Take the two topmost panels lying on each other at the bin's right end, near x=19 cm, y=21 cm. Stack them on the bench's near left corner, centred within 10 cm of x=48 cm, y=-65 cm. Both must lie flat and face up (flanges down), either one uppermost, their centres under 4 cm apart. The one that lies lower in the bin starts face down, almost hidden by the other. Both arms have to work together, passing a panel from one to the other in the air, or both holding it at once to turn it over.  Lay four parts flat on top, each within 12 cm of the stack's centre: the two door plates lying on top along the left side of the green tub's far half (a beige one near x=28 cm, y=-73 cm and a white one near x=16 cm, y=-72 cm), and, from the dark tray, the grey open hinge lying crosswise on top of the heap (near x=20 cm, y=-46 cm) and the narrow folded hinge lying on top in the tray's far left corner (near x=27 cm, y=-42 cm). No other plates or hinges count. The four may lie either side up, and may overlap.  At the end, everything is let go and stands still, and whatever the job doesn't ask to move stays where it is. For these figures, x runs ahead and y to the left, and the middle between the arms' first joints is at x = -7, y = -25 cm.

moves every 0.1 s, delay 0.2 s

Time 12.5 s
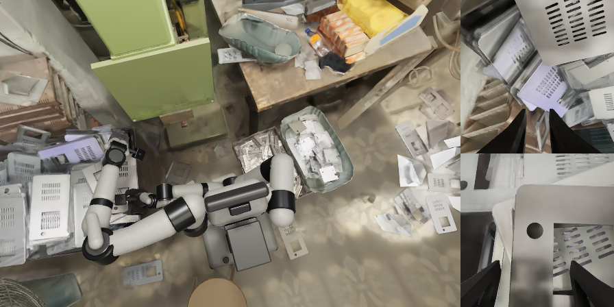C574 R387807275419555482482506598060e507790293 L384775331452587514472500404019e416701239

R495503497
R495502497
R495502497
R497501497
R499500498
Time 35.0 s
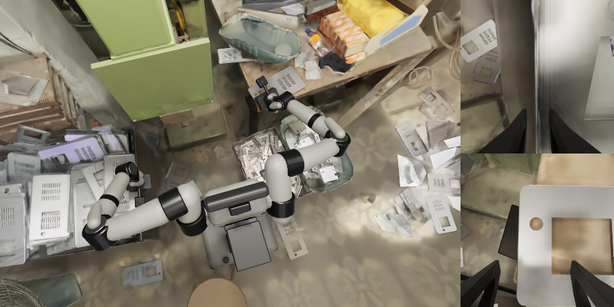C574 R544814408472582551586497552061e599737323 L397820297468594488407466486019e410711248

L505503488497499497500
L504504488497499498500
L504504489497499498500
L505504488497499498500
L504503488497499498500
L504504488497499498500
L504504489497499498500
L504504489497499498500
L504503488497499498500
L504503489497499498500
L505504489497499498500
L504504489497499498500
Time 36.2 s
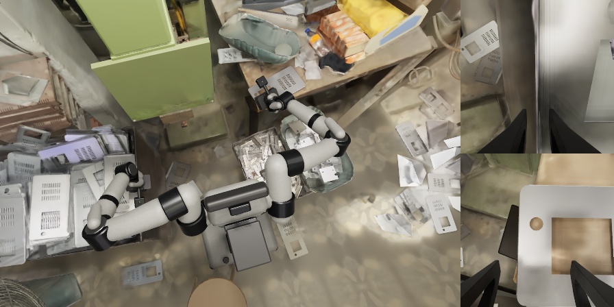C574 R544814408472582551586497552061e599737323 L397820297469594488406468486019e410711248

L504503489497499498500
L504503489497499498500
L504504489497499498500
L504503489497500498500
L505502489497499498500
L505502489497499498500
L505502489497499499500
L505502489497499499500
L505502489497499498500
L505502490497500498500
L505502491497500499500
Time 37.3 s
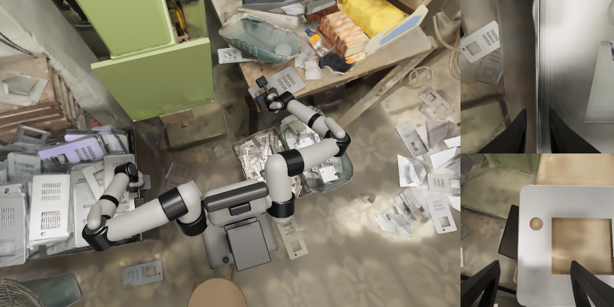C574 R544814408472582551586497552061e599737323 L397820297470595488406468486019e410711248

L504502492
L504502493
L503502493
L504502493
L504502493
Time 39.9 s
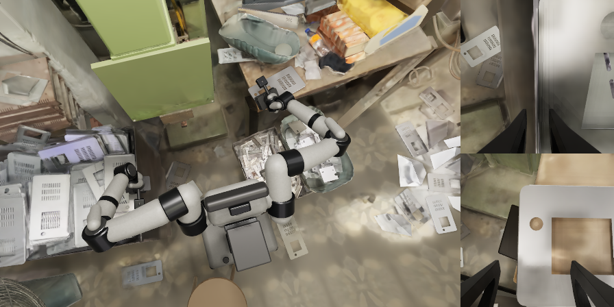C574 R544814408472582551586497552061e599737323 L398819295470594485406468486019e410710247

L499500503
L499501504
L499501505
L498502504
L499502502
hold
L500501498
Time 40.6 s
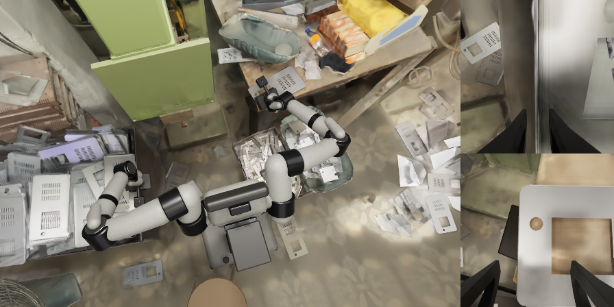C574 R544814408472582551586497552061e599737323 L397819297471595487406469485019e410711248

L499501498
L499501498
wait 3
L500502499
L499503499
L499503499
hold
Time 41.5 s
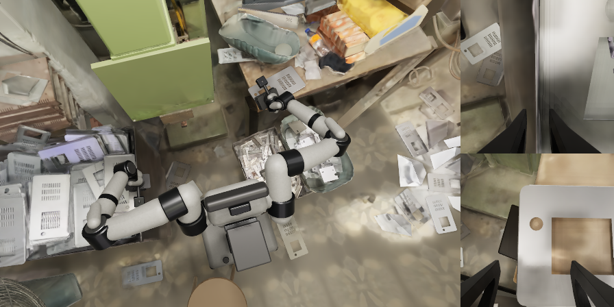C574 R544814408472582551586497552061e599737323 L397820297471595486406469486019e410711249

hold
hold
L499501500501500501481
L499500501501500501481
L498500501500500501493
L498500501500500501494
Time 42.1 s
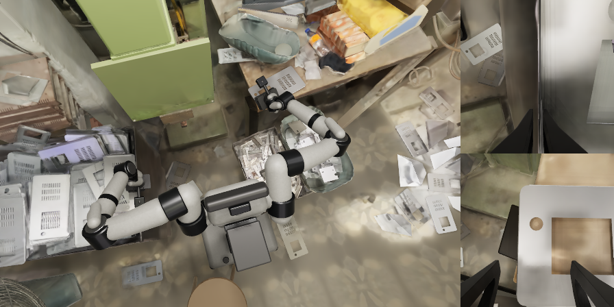C574 R544814408472582551586497552061e599737323 L398820297472595486406470486007e410711249

L498500500500500501494
L498500500500500501494
L498500500
L498500500
L498500500
L498500500
L498500500
L498500500
L498500500
L498500500
L498500500
L498500500
L498500501
L498500501
L498500500
L498500500500500501514
L498500500500500501511
L498500500500500501509
L497499500
L497499500
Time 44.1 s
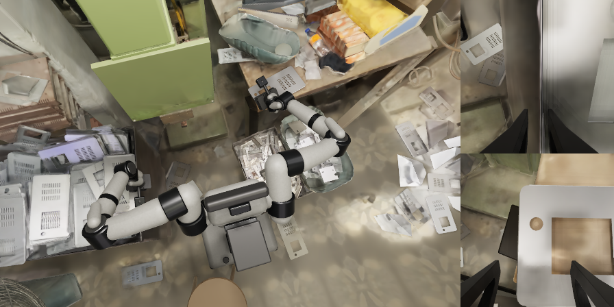C574 R544814408472582551586497552061e599737323 L398820297472595486406470486017e410711249

L497500500
L499492501
L500485502
L493476506
L485469509
L473469512502500499500
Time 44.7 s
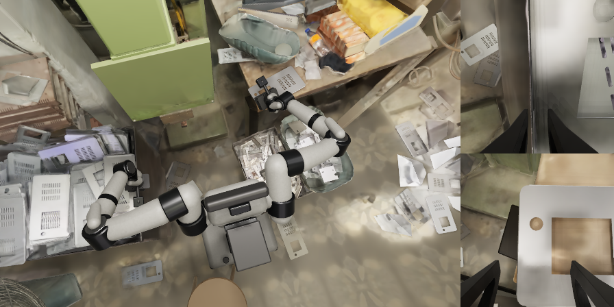C574 R544814408472582551586497552061e599737323 L395816297469594485407467487017e410710248

L465472509
L466477507
L472482507500501498500
L479486505
L484492505
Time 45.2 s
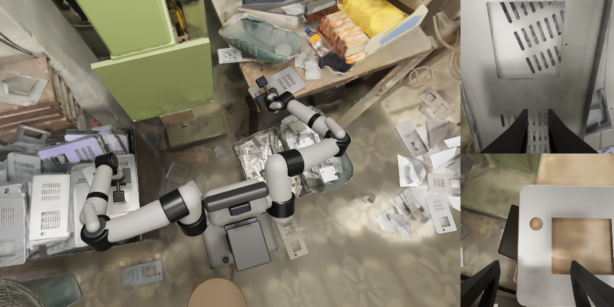C574 R544814408472582551586497552061e599737323 L378803301466593487408465486017e410708248

L488497503
L491499502500500497500
L494499502
L496499502
L498499503
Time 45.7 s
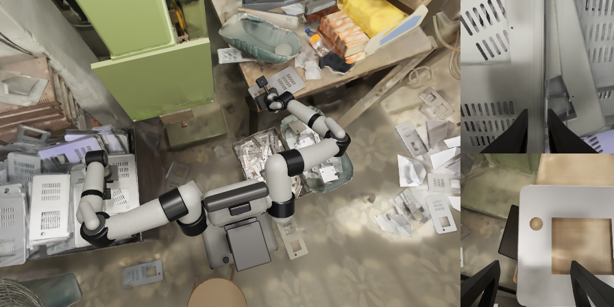C574 R544814408472582551586497552061e599737323 L368799303466593487408464487017e409709250

L500500503
L501500502
L503502501
L505504500
L506505500
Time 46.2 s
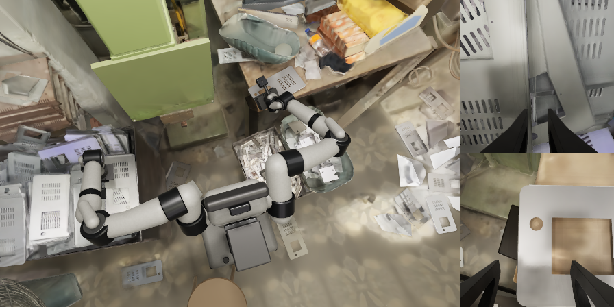C574 R544814408472582551586497552061e599737323 L364799304466593487408464487017e409710251

L505505501
L505505501
L506504501
L506502502
L506501502
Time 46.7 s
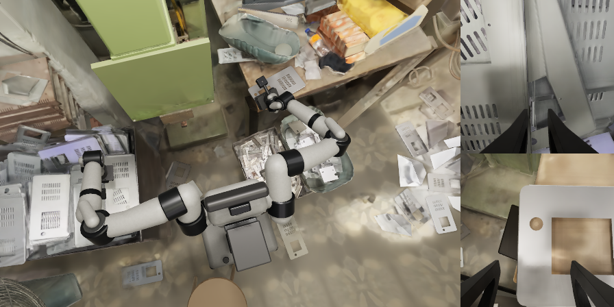C574 R544814408472582551586497552061e599737323 L363800303466593487408464487017e409711251

L507502502
L507502501
L505501501
L504501501
L502501500
L502500500
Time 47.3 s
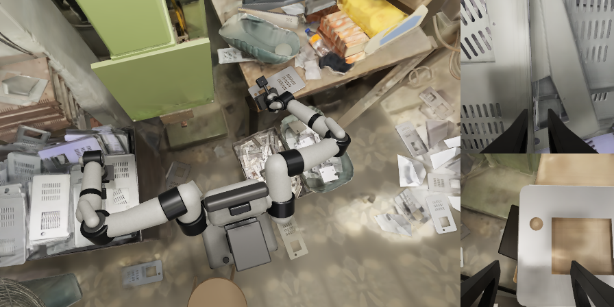C574 R544814408472582551586497552061e599737323 L364800303467594487407466487017e408711252

hold
hold
L499507499
L498512498
L498515498501500500500
L497512497
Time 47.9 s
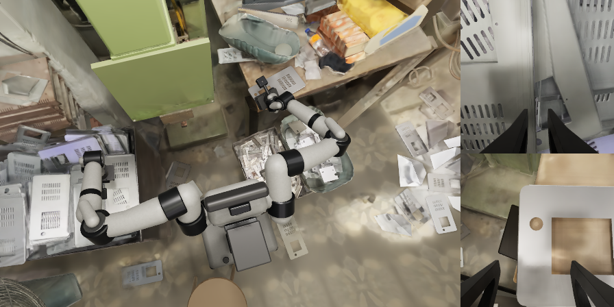C574 R544814408472582551586497552061e599737323 L364801304468594488407467487017e408711252

L496509496
L495507497
L496507498
L496507497
L497506498
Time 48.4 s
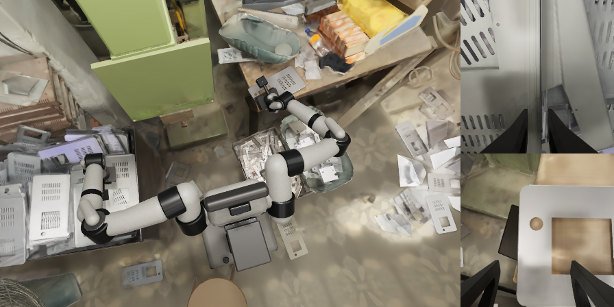C574 R544814408472582551586497552061e599737323 L364807303469594488406468486017e408713253

L496506497
L496505498
L496504498
L497502498
L498501499
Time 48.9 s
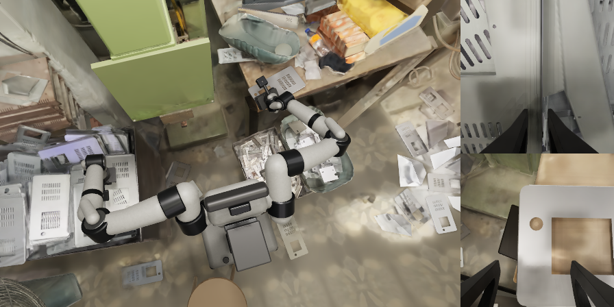C574 R544814408472582551586497552061e599737323 L363809303469594488406468486017e407714253

L498501499
L498501499
L498501498
hold
hold
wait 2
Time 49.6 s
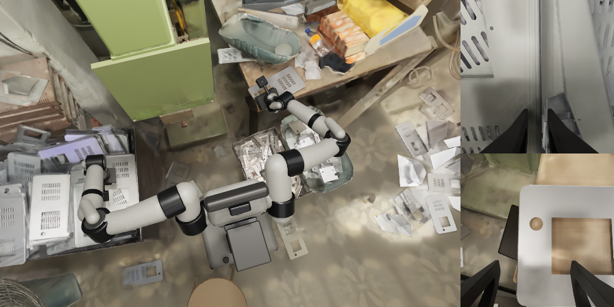C574 R544814408472582551586497552061e599737323 L363809303469594488407467486017e407714253

L499500500500500500484
L500500500500500500484
L500500500500499500495
hold
hold
hold
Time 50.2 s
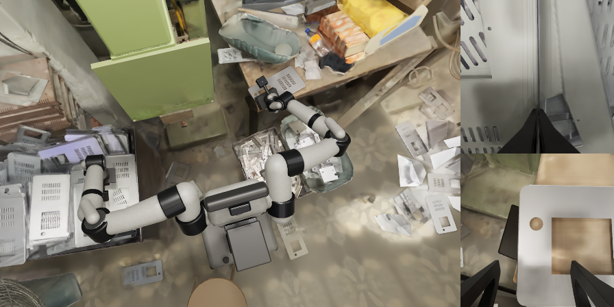C574 R544814408472582551586497552061e599737323 L363809303468594488407467486002e407714253

hold
hold
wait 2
L500492500
L500484500
L499472499
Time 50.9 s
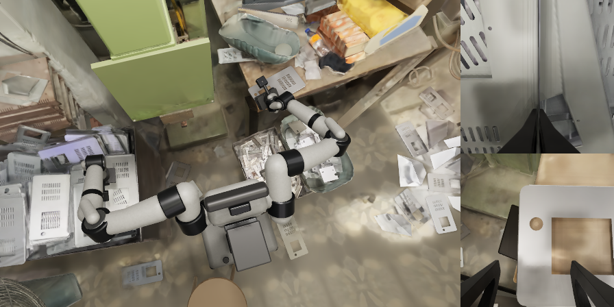C574 R544814408472582551586497552061e599737323 L363809303469594488407467485002e407713253

L498462503
L495470503
L496485503
L500497501
L501498501
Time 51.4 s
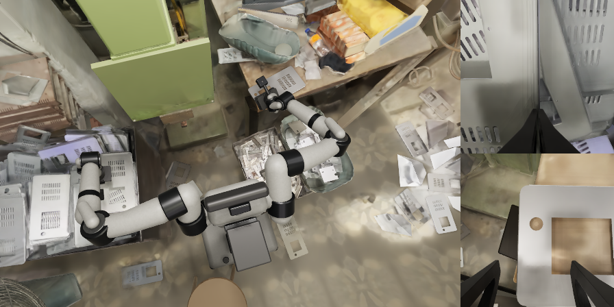C574 R544814408472582551586497552061e599737323 L362799302468594487407467485002e409710251

L501498501
hold
hold
hold
hold
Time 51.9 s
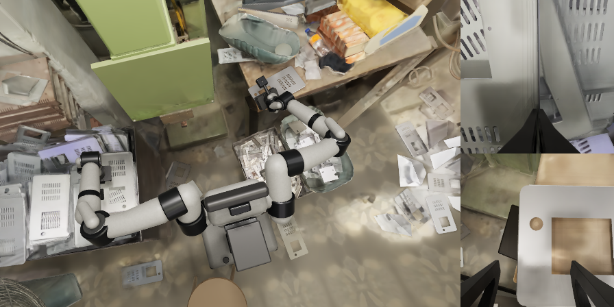C574 R544814408472582551586497552061e599736323 L362799302469594488407467486002e409710251

hold
R504494493 L514502506501500496499
R507487486498500501500 L528505512501500492499
R509486486 L529505513501501492499
R511484487498500502500 L527507513501501492499
R510485482496499503500 L531509511501500490499
R512482481496499503500 L535511511501500489499
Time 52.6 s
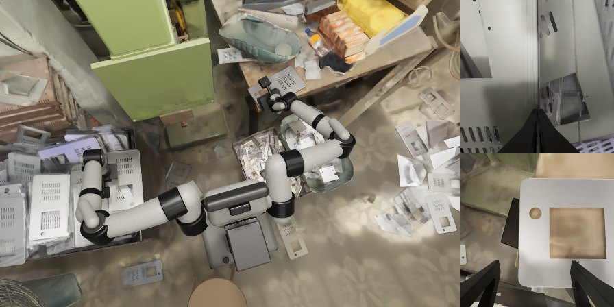C574 R547809403471582549586500551061e602731319 L373800306480597488404478485002e409710252

R508487488 L524508508501500492499
R508487486498499502500 L524509507501500492499
R508486480497498504500 L530510508501499489499
R511481479497499504500 L536513510501499486499
R514479480497499504500 L539513511501500485499
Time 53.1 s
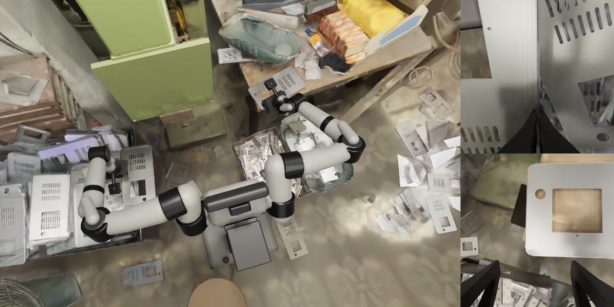C574 R550803396467583544585506553061e605722313 L385803310494599490402493484002e408712254

R510480478497498505500 L539514510501499485499
R511482479498499504500 L536512509502499486499
R511482478498499504500 L536512508502499486499
R509481476497498506500 L538511508501499485499
R509482479498499505500 L537511508501499485499
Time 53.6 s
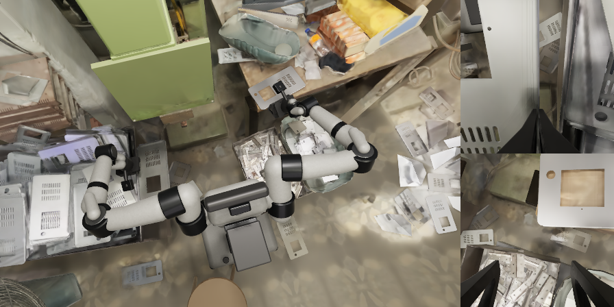C574 R556794386460583539583514554061e606710302 L402808314517598493403516483002e407715257

R510481478499499505500 L537511509502499485499
R508481475498497507500 L537511508501498485499
R508483478499498506500 L535509507501499486499
R508483478500498505500 L536509508501499485499
R506483473499496507500 L537509508501498484499
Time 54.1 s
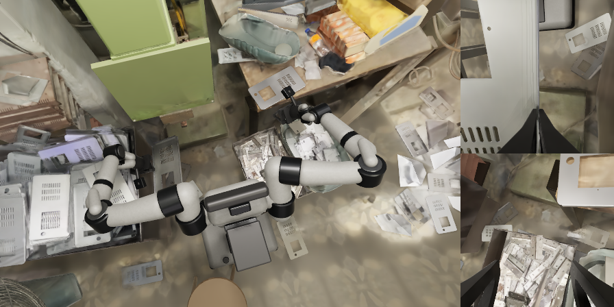C574 R560785375450579535579525556061e605700289 L419813318540591495410539482002e406720260

R507484476499497506500 L534508507501498486499e495521504
R507484476500497506500 L534507507501499486499e495523503
R503483472501495509500 L536508505500499485499
R505486475501497507500 L533509502499499486499
R504486476501496507500 L537506507501498485499
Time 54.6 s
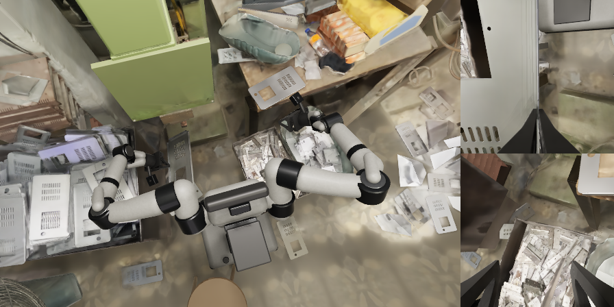C574 R563777361437572530570536561061e601692274 L436817321562578497423561482002e404730264

R499486472502494509500 L538505509501498484499
R501489475501496508500 L533504507500498485499e499529501
R499490477502495508500 L534505506500498485499e499533500
R497490476503493509500 L538505503500498484499
R499493478502495507500 L534507501499499486499
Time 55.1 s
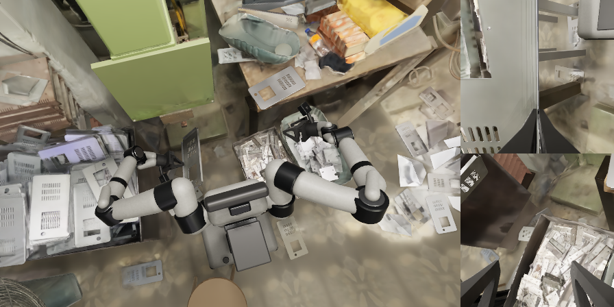C574 R563771349426562526560543568061e596689263 L452818326579561501440578482002e404742266

R498493481503495507500 L537501506500498485499
R495494478504494508500 L538498509501498484499
R497497480503495507500 L535499507500498485499e508537498
R498497483503495506500 L537500504499498484499
R495498482503494507500 L540501502499499484499
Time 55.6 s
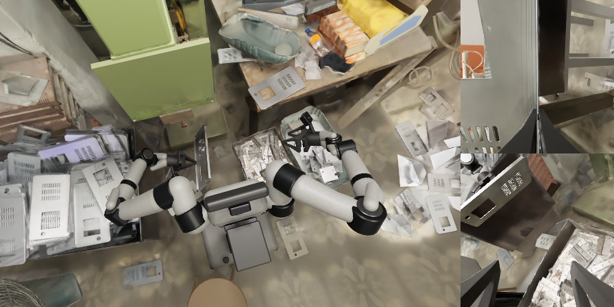C574 R561769338416550520546548575061e593689257 L468820328591541502460590481002e406756266

R495499483503494507500 L536500504500499486499
R495500484504494506500 L534497506500498485499
R493501484504493506500 L536497506499497484499e522540497
R492502485503494506500 L535497506499497485499
R492502486503493506500 L537498503498498486499
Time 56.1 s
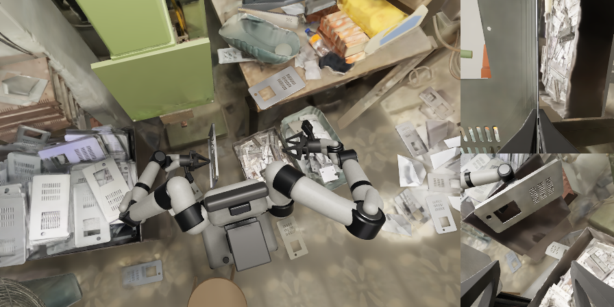C574 R558769329409539514532547582061e593690254 L484819330598518505483597480002e413773265

R491503485504492507500 L537497504498498486499
R491504486504493507500e507508503 L537495505498498486499e532537495
R490504487503493506500 L538493504498497486499e535537492
R489504488504492505500 L539493504497496486499
R489505488504492506500 L541492504497497486499
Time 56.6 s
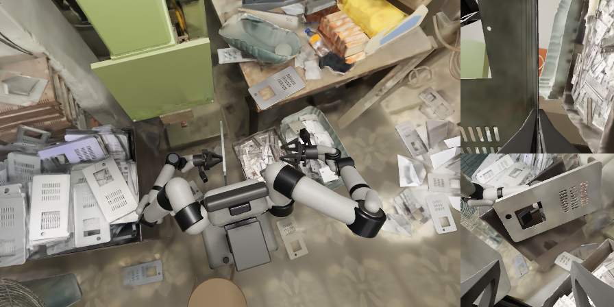C574 R554770323404528506519545587061e595693256 L501818332600496508506597477002e425788264

R493504492502495504500 L526494504498498491499
R493504493502494503500 L525492504498497492499e528520492
R491505491504493504500 L530490505497496491499e535522489
R489507488503492505500 L538486502497496488499
R492505491502494504500 L530487500498498491499
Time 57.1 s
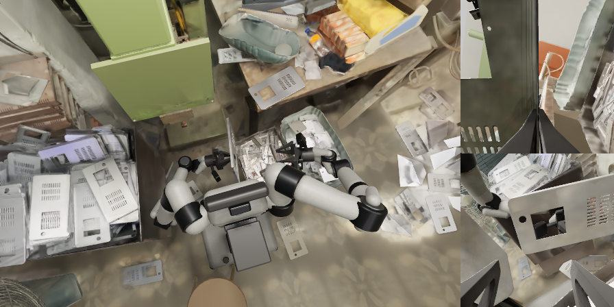C574 R550772320402522499508540591061e598695259 L513815334597482514521594475002e436797262

R493505493502495503500 L522488503498498495499
R493505494502496503500 L519488504498498497499e520509493
R493505494501496502500 L519486503498498497499e522509492
R495505495501497502500 L516489501498498496499
R496505496501498501500 L513492501
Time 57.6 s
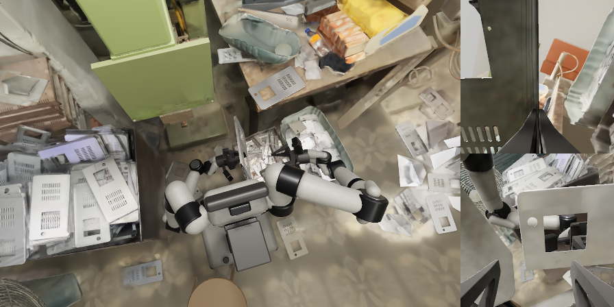C574 R546774316402516490496536593061e601698265 L526810334594472519533590472002e447803258

R497505497500498501500 L512492502
R497503498 L510491502499500498499
R498503498 L508493502e510503497
R498503498500499501500 L508494501e511504496
R498503497 L507493501500499498499
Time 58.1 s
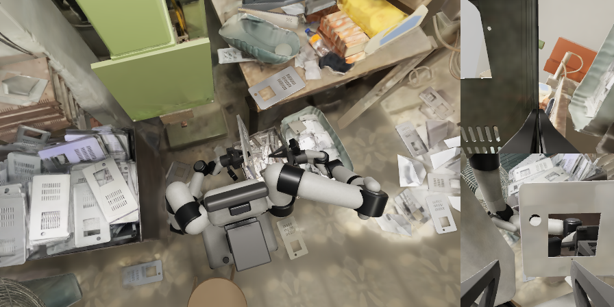C574 R545775315402514488493534594061e602699268 L529808335593471520534589471002e451805257

R498503497 L506494501
R499503497500500500500 L506494502500499498499
R499503498 L505496502
R499502499e500499507 L503497501
R500502499 L503498501
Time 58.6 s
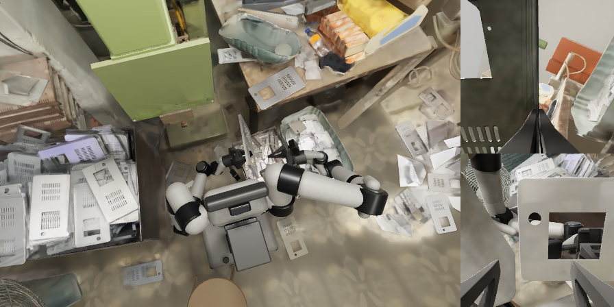C574 R544776315402513487492533594061e603699269 L531806335593469521537588471002e454806255

L503498501
L502498501
L502498501
L502498500
L502499500
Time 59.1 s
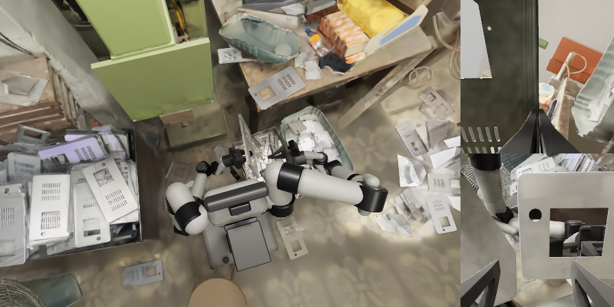C574 R544777314402513486492534594061e603699271 L531806335592468522537588471002e455806255

L502499500
hold
hold
hold
hold
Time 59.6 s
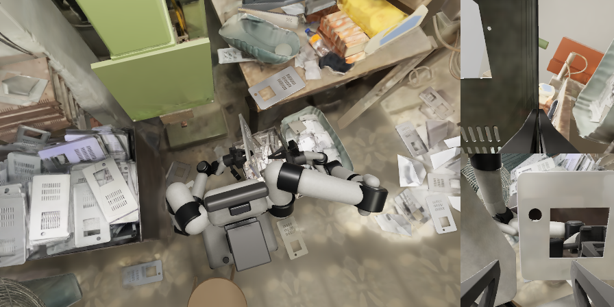C574 R544777314402513487492534594061e603699271 L532805335592468522537588471002e455806255

R487502498500499500500
R476503496
R473502493499498501500
R483503494
R487503496
R487504496
R486503495
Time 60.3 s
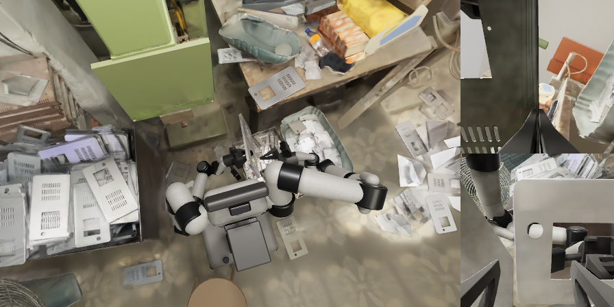C574 R535777314402514486491532594061e603700272 L532805335592468522537588471002e455806255

R489503496
R491502496
R492502496
R494502496
R493503497
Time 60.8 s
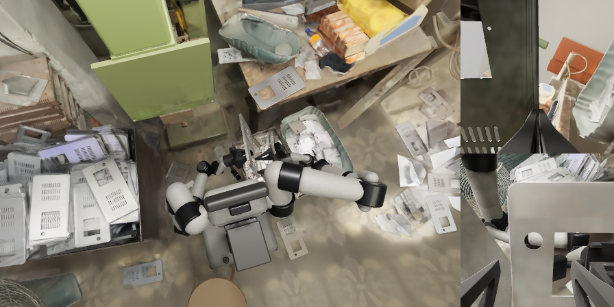C574 R530778313402513486491533594061e604701274 L532805335592468522537588471002e455806255

R492503497
R494502496
R497502496
R499502497
R499502498
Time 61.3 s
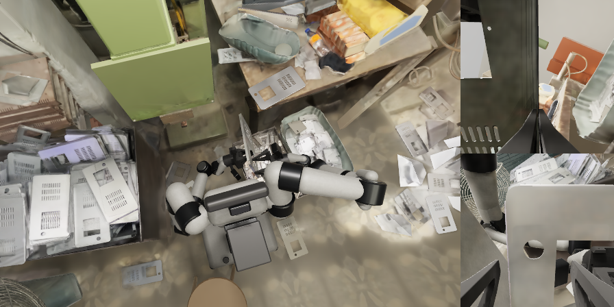C574 R528778312402513486491533594061e604702275 L532805335592468522537588471002e455806255

R499502498
R499501498
R500501498
hold
hold
hold
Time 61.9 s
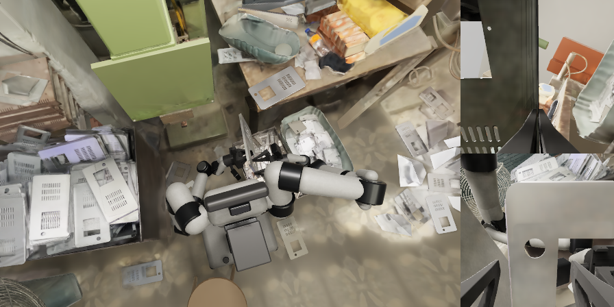C574 R528779312402513485491534594061e604702275 L532805335592468522537588471002e455806255

hold
R500500500500499500460
R500500500500499500460
R500500500500499500460
R500500501501500500461
R500500500500500500461
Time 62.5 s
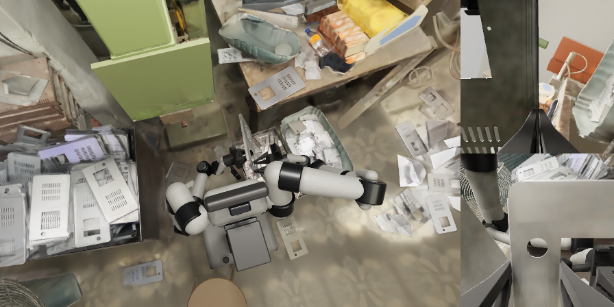C574 R527779311402513485490534594039e604702275 L532806335592468522537588471002e455806255

R500500501500500500461
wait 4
L499500500500500500529
L498500499500500500529
R503499505 L491503498500500500522
R506499511501501499490 L485506496
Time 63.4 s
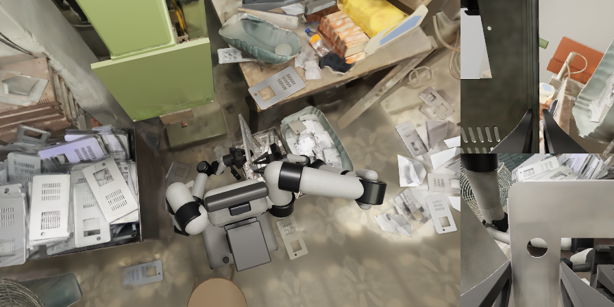C574 R527779311402513485490534593039e604702276 L532806335592468522537588471026e454806255

R509498522502502496490 L473510494
R511498530502503494490 L465513493
R509496524502502496490 L473510494
R509498526501503495490 L477509494
R510499531501504492490 L474509493
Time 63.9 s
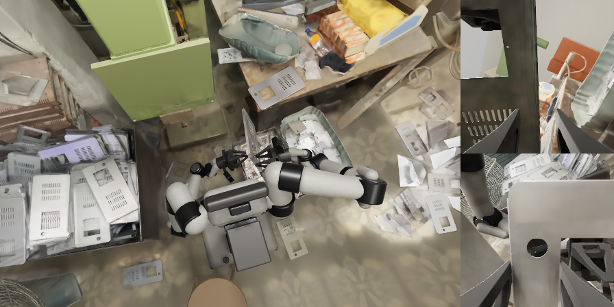C574 R530779319403518487494535594039e604702276 L523809333592468521537588471030e451805254

R512497540503506491490 L467513494
R507497527502504495490 L478511495
R507500526501505494490 L491506498
R508500533500507492490 L498503499
R510498542502508491490 L498502499
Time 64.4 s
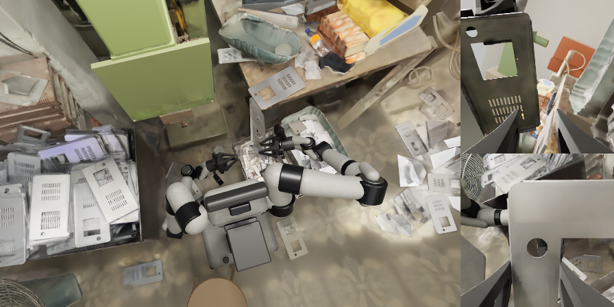C574 R535780333405530493505536593039e605701277 L512812331592468521537588471030e447804252

R507498528502505495490 L498502499
R506500526501505494490 L498502499e504502498
R508502533500507492490 Le505502498
R510499542501509490490 L500502500
R505498527501506494490
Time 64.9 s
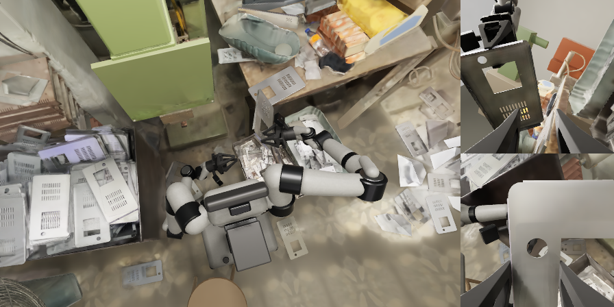C574 R539782348410543503520535591039e605702281 L511812330592468522538588471030e447804252

R505500526500506494490
R507503533499508492490
R508501540500509491490
R505502537499509491490
R505504538499510490490
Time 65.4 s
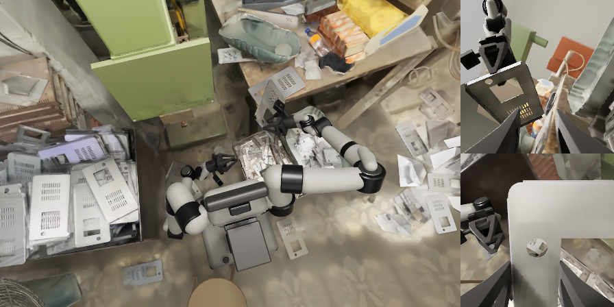C574 R543784363418556512536534587039e606703288 L512812330592468522537588471030e447804251

R505503534500509491490
R504503534499509491490
R504506537498510489490
R502503532499508491490
R500505530498508492490e500516524
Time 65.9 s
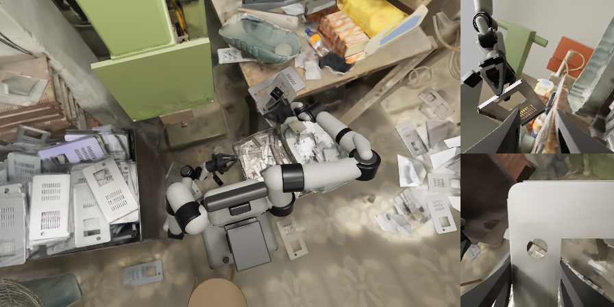C574 R545788377431569520554532578039e605707297 L512812330592468522537588471030e448804251

R502509533497510489490e499521529
R503512524497508492490
R500521515493508492490
R502519528495511488490
R498506527499508492490
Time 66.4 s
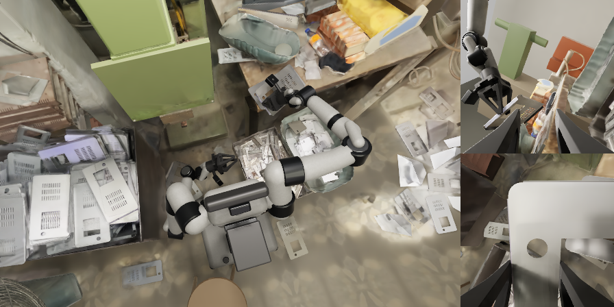C574 R546792391446581524569526568039e603714310 L512812330592468522537588471030e448804251

R491507524499507493490
R497516526496510488490
R498510524498507491490
R488512519497506493490
R492519522496509489490
